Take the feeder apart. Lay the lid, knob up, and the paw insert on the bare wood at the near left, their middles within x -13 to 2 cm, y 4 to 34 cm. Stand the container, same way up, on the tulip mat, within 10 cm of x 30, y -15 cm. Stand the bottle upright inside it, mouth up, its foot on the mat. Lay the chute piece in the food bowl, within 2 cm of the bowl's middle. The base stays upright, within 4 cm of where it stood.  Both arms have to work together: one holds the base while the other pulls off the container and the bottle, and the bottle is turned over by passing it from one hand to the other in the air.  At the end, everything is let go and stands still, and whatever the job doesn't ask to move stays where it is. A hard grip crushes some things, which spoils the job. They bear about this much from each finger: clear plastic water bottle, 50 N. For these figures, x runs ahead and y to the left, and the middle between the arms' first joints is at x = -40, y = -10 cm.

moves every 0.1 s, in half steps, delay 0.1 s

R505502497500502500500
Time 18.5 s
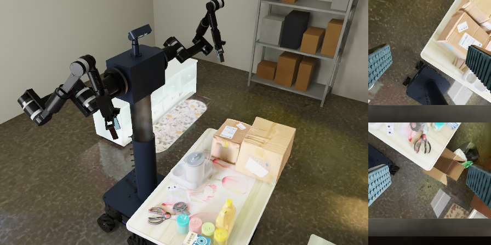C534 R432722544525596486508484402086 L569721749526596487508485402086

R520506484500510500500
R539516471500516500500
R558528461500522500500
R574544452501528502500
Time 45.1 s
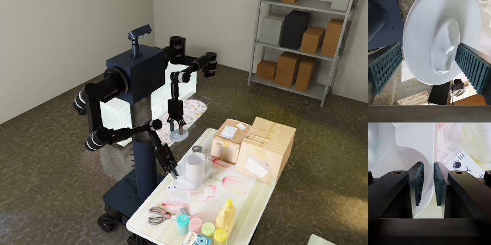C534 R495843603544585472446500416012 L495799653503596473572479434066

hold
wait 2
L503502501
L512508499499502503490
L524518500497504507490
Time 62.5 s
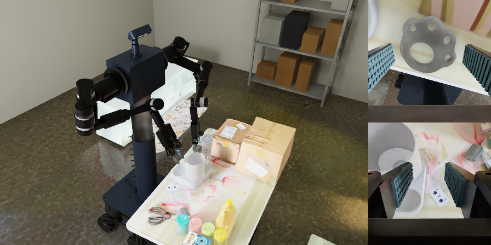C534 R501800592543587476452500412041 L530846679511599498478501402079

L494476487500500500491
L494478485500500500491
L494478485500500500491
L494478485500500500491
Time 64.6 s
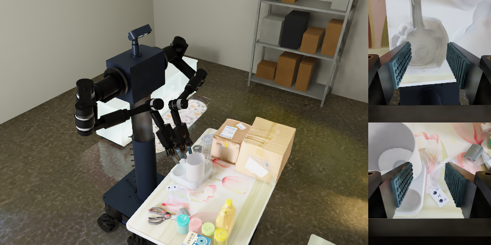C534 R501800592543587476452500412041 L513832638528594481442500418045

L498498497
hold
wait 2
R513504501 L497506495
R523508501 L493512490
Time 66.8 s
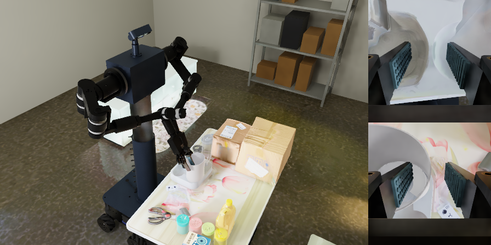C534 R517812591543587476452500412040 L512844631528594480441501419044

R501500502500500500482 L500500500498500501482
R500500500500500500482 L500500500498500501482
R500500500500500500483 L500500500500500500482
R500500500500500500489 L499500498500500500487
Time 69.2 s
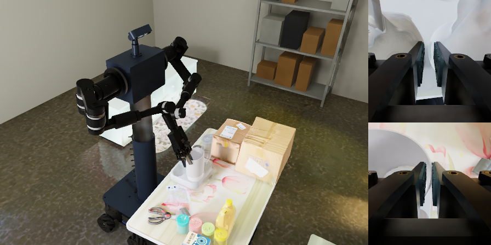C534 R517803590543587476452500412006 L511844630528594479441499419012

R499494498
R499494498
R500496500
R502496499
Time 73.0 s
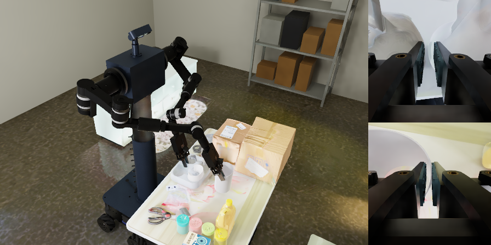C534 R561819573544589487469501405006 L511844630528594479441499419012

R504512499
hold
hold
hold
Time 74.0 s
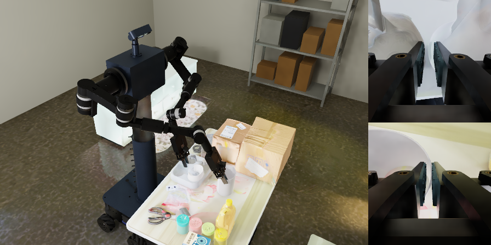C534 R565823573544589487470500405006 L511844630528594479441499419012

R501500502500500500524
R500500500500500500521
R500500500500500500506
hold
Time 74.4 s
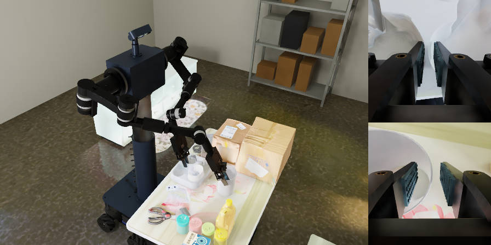C534 R566824573544589487470501405029 L511844630528594479441499419012

hold
hold
R494490502500500500540
R489480502500500500540
R488476501500500500540
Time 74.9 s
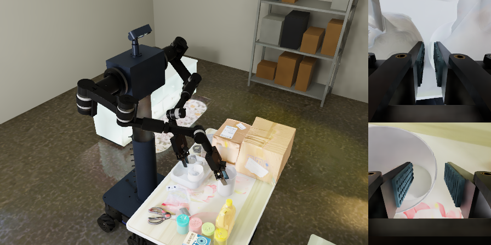C534 R565823574544589487471501404049 L511844630528594479441499419012

R487474502500500500525
R485478503500500500514
R485484503500500500506
R491492501
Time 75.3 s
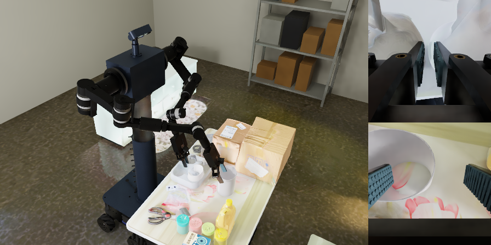C534 R562818575544589487471501404082 L511844630528594479441499419012

R497498499
hold
hold
R498498501
R497496507500494500500
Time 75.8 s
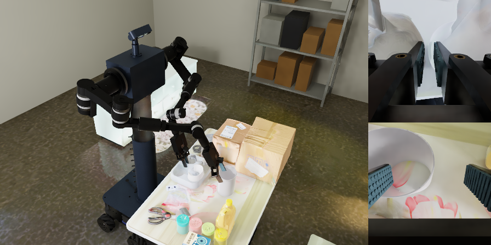C534 R561817575544589487471501404083 L511844630528594479441499419012

R495494513501486497500
R490490521501482494500
R483488528503478493500
R475484534502474492500
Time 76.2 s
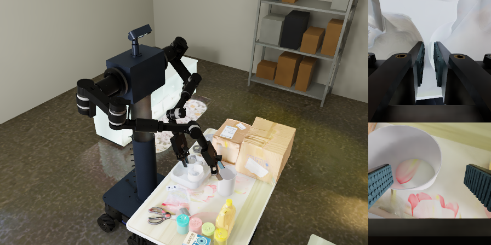C534 R560815579548587493482502402083 L511844630528594479441499419012

R468478539502470489500
R461474546502470489500
R453468551502470489500
R446464559501468487500
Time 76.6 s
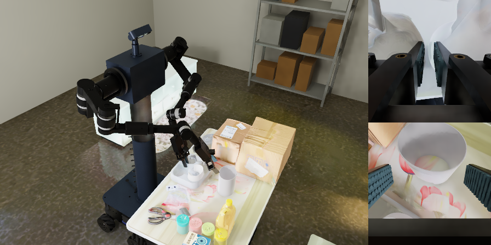C534 R552810589555583506506504400083 L511844630528594479441499419012

R441462559503472486500
R439460560503472486500
R438458562501474487500
R440460558502478489500
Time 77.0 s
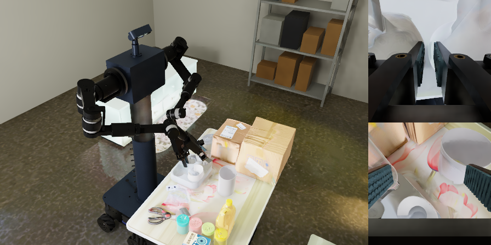C534 R540801603560577520529503404083 L511844630528594479441499419012

R445464551502480489500
R455470545500486490500
R466478532500490493500
R479486519501494497500
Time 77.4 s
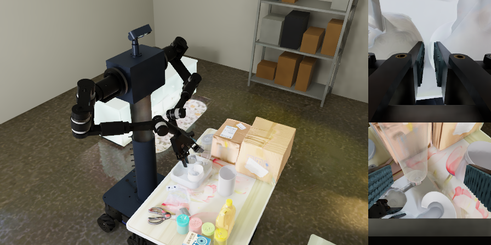C534 R529794614563572530542500409083 L511844630528594479441499419012

R492494506
hold
hold
hold
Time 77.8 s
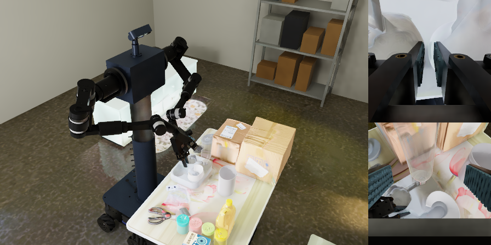C534 R528793616563571531543501410083 L511844630528594479441499419012

hold
R507498510
R517496518
R521494520
R521494520
R519496521
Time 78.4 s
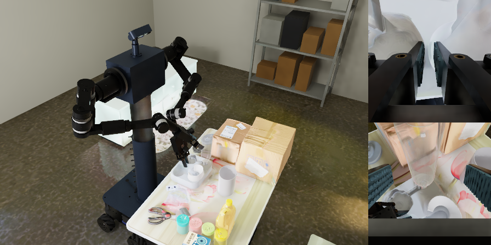C534 R531792619563571531543501410083 L511844630528594479441499419012

R511498512
R511496512
R517496518
R521494520
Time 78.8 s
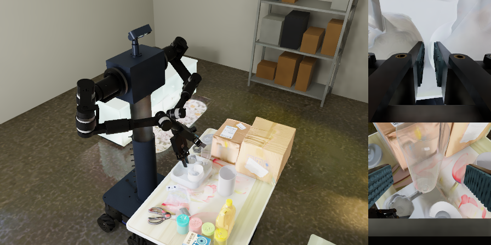C534 R534791622563571531543501410083 L511844630528594479441499419012

R521494520
R519494521
R511496512
R510508508
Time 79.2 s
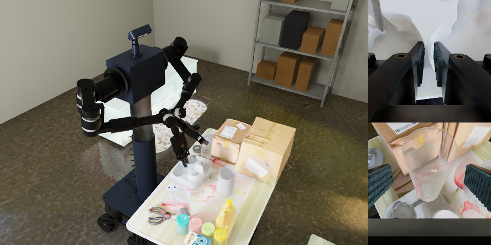C534 R538790626563571531544501410083 L511844630528594479441499419012

R516518509
R518520509
R517520510
R517520510
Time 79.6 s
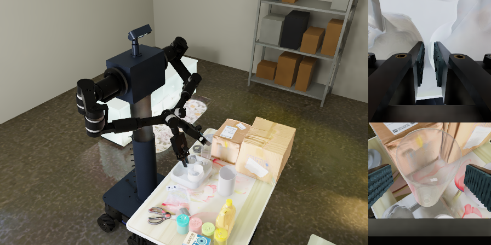C534 R541793627563571531543500410083 L511844630528594479441499419012

R517520510
R509510506500498500494
R502502503500500500494
R500500500500500500489
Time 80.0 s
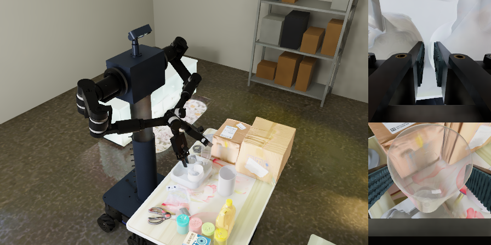C534 R544796629563571531544500410080 L511844630528594479441499419012

R500500500500500500489
R500500500500500500489
R498500501500500500489
R500500500500500500489
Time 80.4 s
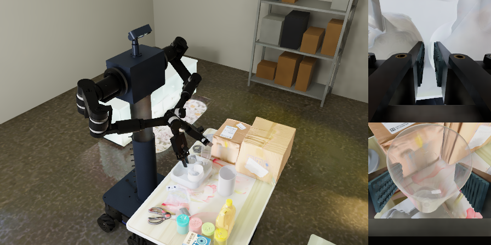C534 R544796629563571531544500410063 L511844630528594479441499419012

R500500500500500500489
R500500500500500500489
R500500500500500500494
R500500500500500500494
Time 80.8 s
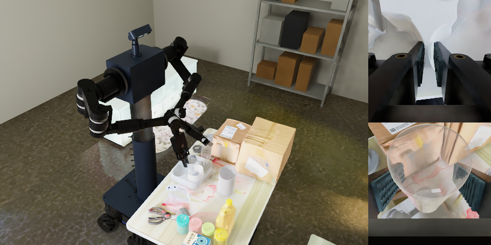C534 R544796629563571531544500410060 L511844630528594479441499419012

R500492500500500500494
R500484500500500500504
R500480500
R501476502
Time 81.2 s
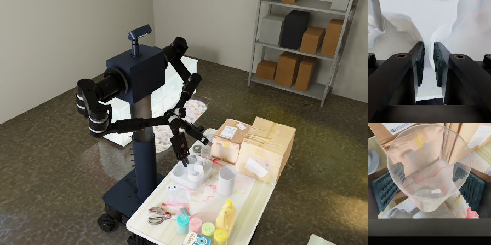C534 R544795629562572531543501410060 L511844630528594479441499419012

R503472501
R500472500
R500472500
R502472499
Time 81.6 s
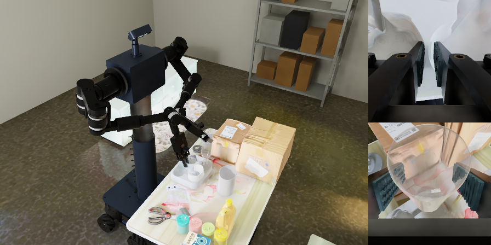C534 R544789629563572531543501410059 L511844630528594479441499419012

R500478500
R500478500
R502472499
R502470499
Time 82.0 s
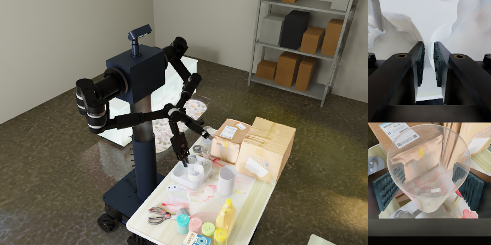C534 R544784629563571531544501410059 L511844630528594479441499419012

R500472500
R500478500
R502490499
hold
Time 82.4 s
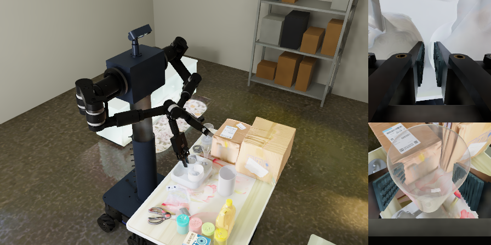C534 R544779629563571531544501410059 L511844630528594479441499419012

hold
hold
R499500498503502501500
R502502492508508504500
R504504481516518509500
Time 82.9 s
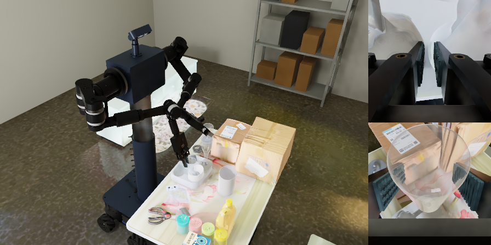C534 R544779628563571531543502410059 L511844630528594479441499419012

R504504473523526513500
R505504465528532517500
R505504458534538518500
R506506452538544520500
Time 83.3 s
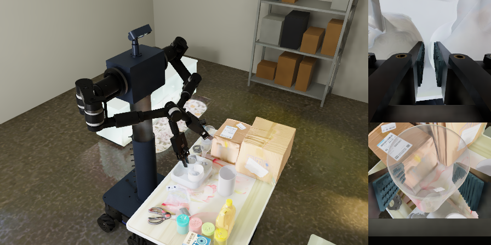C534 R545779623562572532521524405059 L511844630528594479441499419012

R507506447543550524500
R506502445546552525500
R507502442547554523500
R507500439550556524500
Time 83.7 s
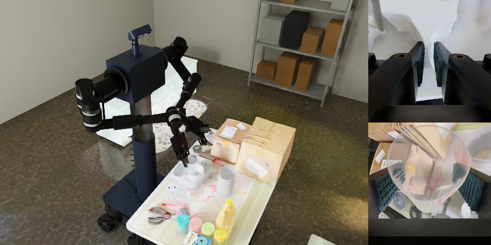C534 R547780611561573532478554419059 L511844630528594479441499419012

R506500438550556524500
R506498438550556524500
R506496438549556522500
R505494439548552521500
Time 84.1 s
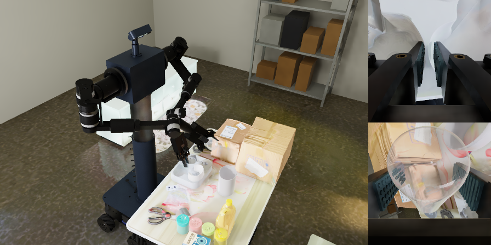C534 R548779598561571533439570463059 L511844630528594479441499419012

R504492442547548519500
R505492446543546517500
R503494452536540514500
R501494458532534512500
